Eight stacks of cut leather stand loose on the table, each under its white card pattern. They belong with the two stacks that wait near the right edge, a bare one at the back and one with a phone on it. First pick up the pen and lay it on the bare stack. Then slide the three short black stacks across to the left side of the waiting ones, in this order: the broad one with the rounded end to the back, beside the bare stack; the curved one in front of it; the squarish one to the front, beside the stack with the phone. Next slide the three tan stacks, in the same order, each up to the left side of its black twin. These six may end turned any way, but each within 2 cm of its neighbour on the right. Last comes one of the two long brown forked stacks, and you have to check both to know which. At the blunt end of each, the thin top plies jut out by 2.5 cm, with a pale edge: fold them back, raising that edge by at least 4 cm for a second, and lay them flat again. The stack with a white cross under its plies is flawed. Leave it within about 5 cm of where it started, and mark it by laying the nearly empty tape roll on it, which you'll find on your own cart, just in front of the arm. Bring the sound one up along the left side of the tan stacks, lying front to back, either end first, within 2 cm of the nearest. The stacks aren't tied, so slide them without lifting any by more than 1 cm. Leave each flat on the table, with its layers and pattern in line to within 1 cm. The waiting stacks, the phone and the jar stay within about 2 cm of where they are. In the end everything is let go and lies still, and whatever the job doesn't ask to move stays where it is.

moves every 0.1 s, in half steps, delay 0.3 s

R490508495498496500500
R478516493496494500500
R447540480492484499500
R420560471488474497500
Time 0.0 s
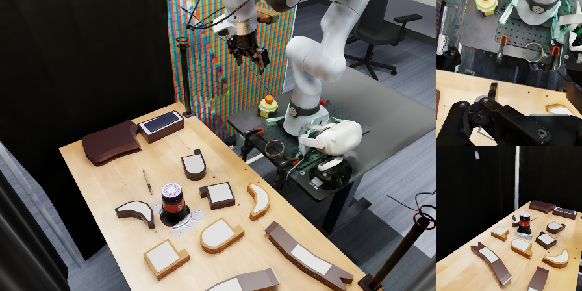C543 R527636495521595522573499431088e613565543

R388584460484464495500
R367600453482456495500
R353610448482452495493
R347612446482450497493
R343610443484450497493
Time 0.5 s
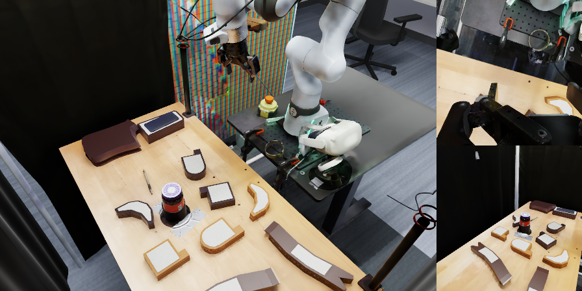C543 R516645490518597516581495441088e606563540

R342606439482448499500
R340606435482448499500
R340606431480450499500
R338608431482450501500
R336610433482450501500
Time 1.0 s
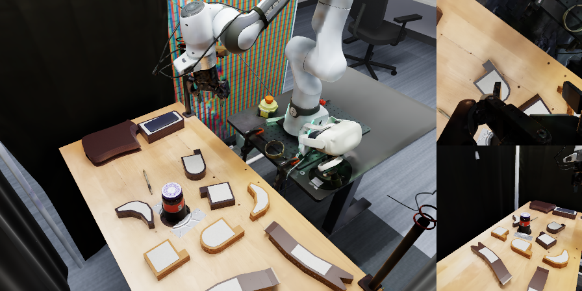C543 R491665481513599510595491469079e583561527

R334612433482448503493
R332612435482448503493
R330614436482450505493
R330614434482450507500
R340610435482452507500
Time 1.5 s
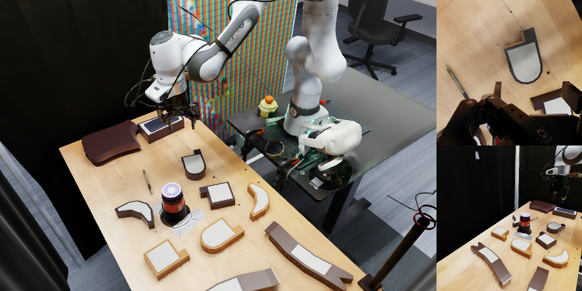C543 R465685470509600502600491502075e559568512

R350606436482454507500
R375598446486464505500
R399590455488472505500
R430570467490484503500
R454552473490490501500
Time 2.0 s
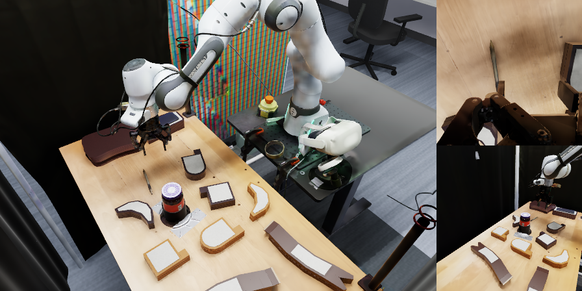C543 R440705462505600496595496532070e538585501

R469528480492494501500
R477510484492496501500
R483500487494498502500
R485496487494500500500
R487498487494500500500
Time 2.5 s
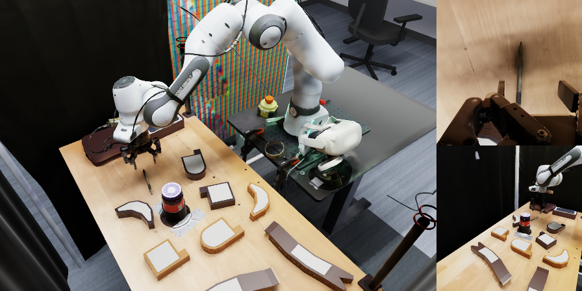C543 R431717458505600494592498540070e528596499

R489500489494500500500
R491502491
R494502496
R496502498
hold
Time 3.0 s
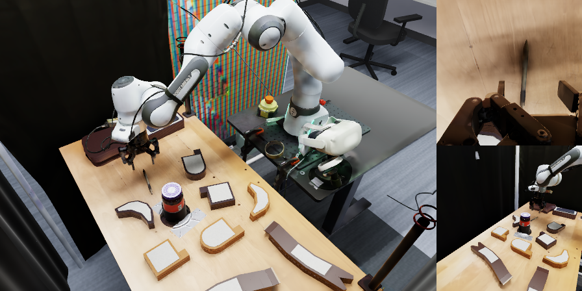C543 R430716457504600492592500540070e528597499

hold
R504498500
R504498500
R504498502
R504498502
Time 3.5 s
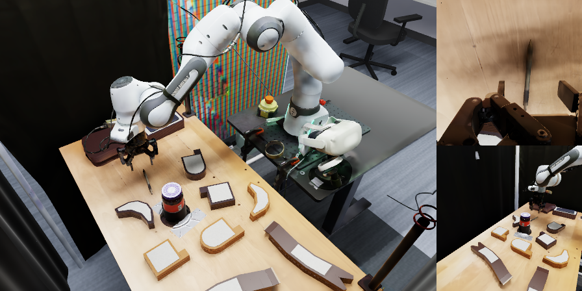C543 R429717456504599491591500540070e527598499

R504498502
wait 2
R504512498
R506528496
R508554495
R508578495500502500500
R502582494
R496576496
R492556495
R488536495
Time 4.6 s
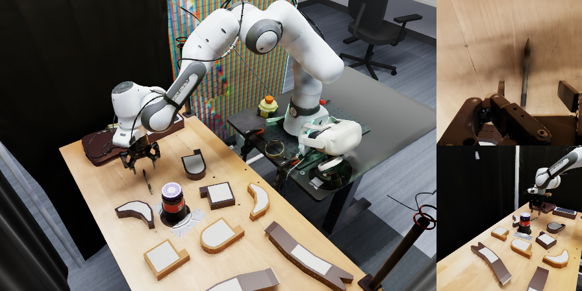C543 R431723456506599491591498541070e526600498

R486518493498502506500
R486508493498502506500
R488504495
R488504495
R490506495
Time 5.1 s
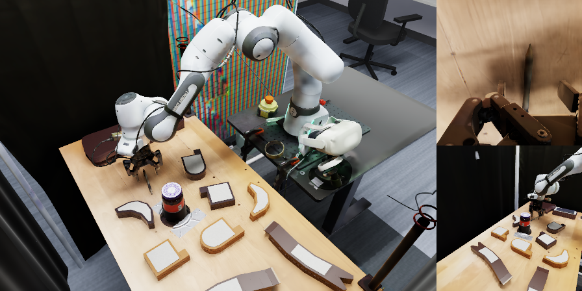C543 R431731456506599492592498540070e523605497

R492506495
R496506498
R498504500
hold
hold
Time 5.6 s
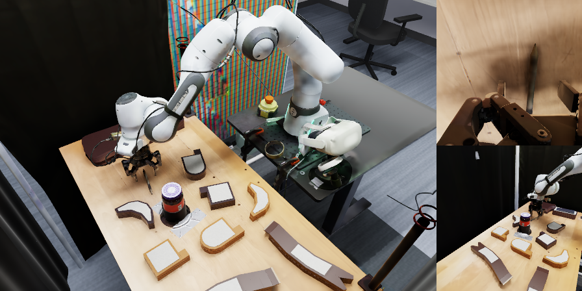C543 R430731456504599491592500540070e523605497

hold
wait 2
R500498500500500500460
R500498500500500500460
R500498500500500500460
R500498500500500500460
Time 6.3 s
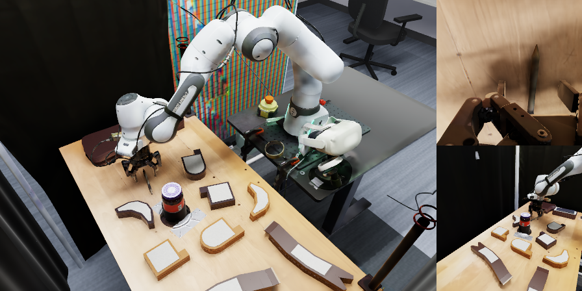C543 R430732456504599491592500540069e523605497

R500500500500500500460
R502500500500500500463
R502502500500500500473
R504502500500500498484
R504502502500500500491
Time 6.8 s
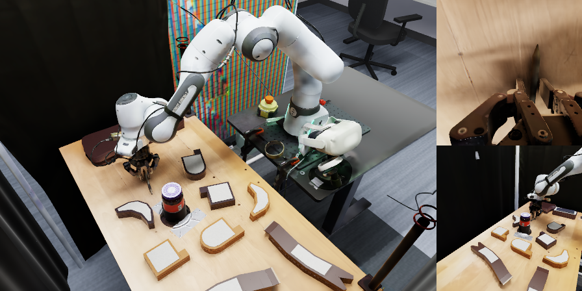C543 R430732456504599490592500540022e523605497

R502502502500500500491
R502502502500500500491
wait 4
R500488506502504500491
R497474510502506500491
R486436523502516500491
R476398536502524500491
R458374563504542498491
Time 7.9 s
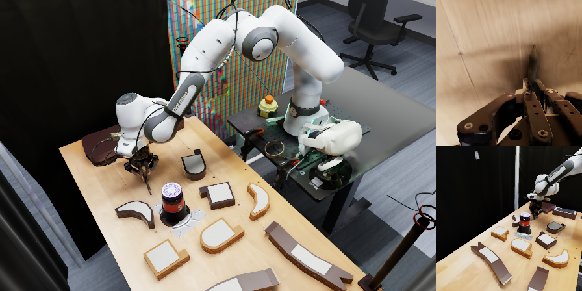C543 R430732455504599490592500539009e523605498

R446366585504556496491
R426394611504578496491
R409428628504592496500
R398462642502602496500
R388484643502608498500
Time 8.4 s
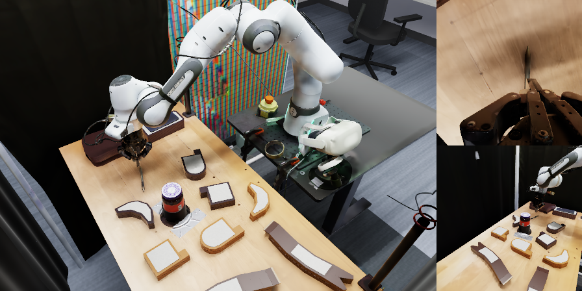C543 R422717465501600490598501518001e524600501

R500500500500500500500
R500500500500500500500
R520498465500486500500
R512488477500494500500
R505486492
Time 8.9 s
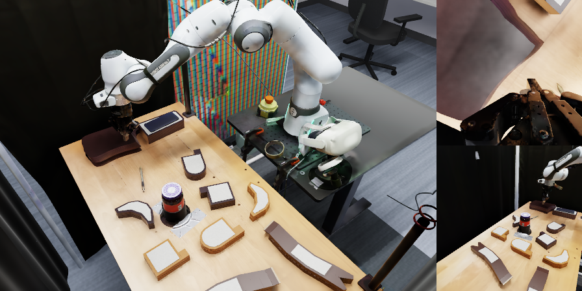C543 R408711488497600491595500470000e521601507

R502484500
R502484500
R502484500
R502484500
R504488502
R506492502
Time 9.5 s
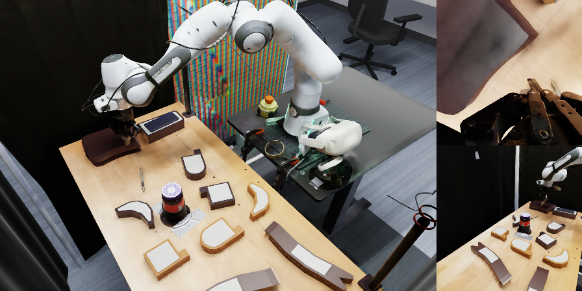C543 R410711484497599490596500473000e522601506

R508498503
R508500503
R506502502
hold
hold
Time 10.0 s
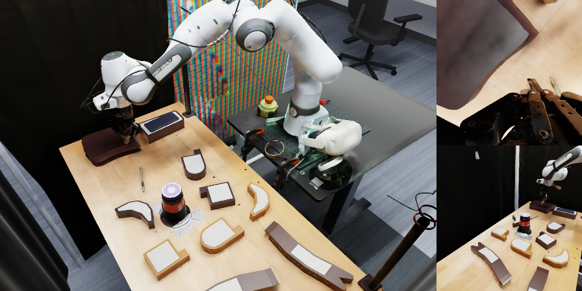C543 R410709484497599490596500474000e522600507

hold
hold
hold
hold
hold
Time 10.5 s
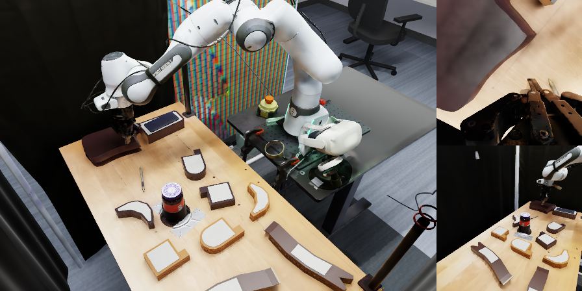C543 R410710484497599490597500474000e523600506

R505500488502494500514
R512502477502486500508
R534504446502466500528
R552506419502450500519
R567508398502438500540
R574510387502430500534
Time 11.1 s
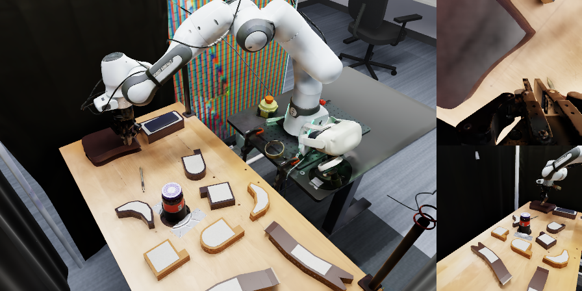C543 R411710482498600490598500478011e523600505

R565520404502438502537
R551532423500448502527
R529538458500466504518
R509540483500480504509
R494530498500490504500
